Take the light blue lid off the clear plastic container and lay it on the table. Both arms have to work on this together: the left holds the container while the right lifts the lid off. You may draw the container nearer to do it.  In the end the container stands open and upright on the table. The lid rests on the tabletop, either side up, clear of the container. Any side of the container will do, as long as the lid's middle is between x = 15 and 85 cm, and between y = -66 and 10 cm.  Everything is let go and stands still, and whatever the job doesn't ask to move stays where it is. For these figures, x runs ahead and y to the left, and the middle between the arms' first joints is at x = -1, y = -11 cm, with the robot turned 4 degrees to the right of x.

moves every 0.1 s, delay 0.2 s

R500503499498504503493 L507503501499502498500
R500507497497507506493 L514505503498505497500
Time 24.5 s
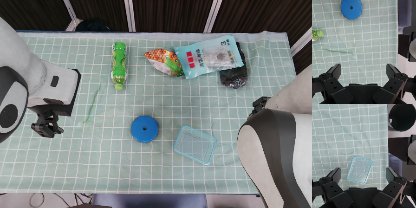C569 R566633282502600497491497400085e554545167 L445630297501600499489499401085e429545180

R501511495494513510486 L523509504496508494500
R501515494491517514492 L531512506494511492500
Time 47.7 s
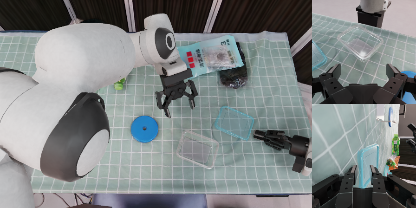C569 R604698299421545542460411521029e594567253 L528679314528564429407500463085e460570275

R524445486
R520443488
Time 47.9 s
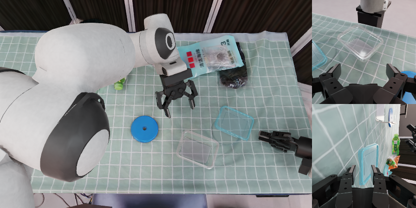C569 R608694296421546541459411521029e594565250 L528679314528564429407500463085e460570275

R511458491
R504473493
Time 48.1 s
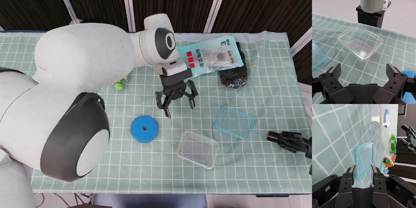C569 R612686295421546542460411521029e594561247 L528679314528564429407500463085e460570275

R499487493
R496495492499498503500
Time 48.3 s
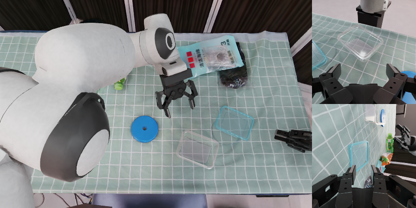C569 R614681296422546543459411521029e593559244 L528679314528564429407500463085e460570275

R495497491499498503500
R495497491499498503500
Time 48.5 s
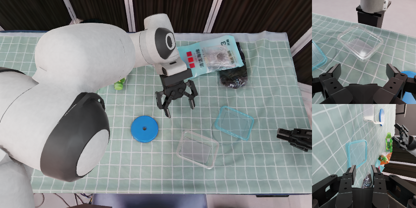C569 R614680296422546543459411520029e593558243 L528679314528564429407500463085e460570275

R497497493
R499498495
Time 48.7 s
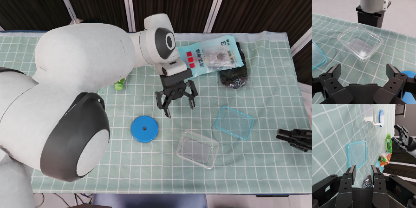C569 R613680295421545541460411520029e593558243 L528679314528564429407500463085e460570275

R501498498
hold
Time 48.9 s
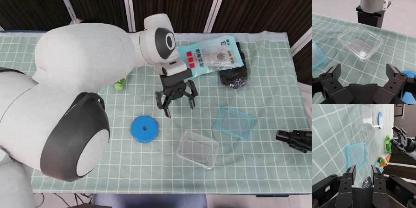C569 R612680294420544541461410521029e593558243 L528679314528564429407500463085e460570275

hold
hold
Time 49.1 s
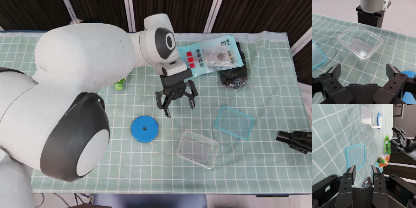C569 R613680293420544541461410521029e593558243 L528679314528564429407500463085e460570275

hold
hold
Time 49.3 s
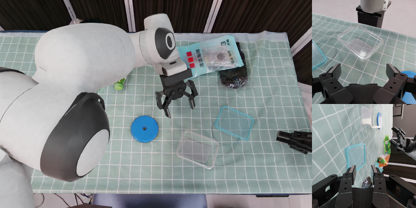C569 R613680293420544541461410521029e593558243 L528679314528564429407500463085e460570275

hold
hold
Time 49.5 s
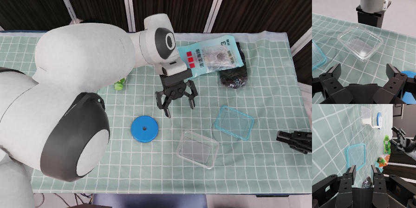C569 R613680293420544541461410521029e593558243 L528679314528564429407500463085e460570275

hold
hold
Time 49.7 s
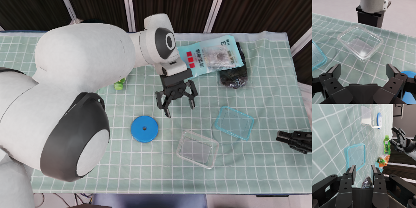C569 R613680293420544541461410521029e593558243 L528679314528564429407500463085e460570275

hold
hold
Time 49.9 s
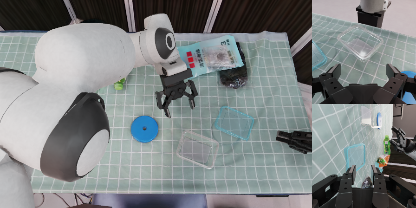C569 R612680293420544541461410520029e593558243 L528679314528564429407500463085e460570275

hold
hold
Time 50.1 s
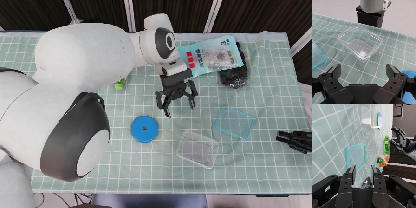C569 R612680293420544541461410520029e593558243 L528679314528564429407500463085e460570275

hold
hold
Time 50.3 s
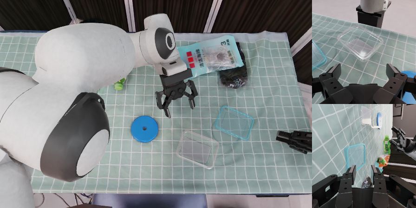C569 R613680293420544541461410520029e593558243 L528679314528564429407500463085e460570275

done
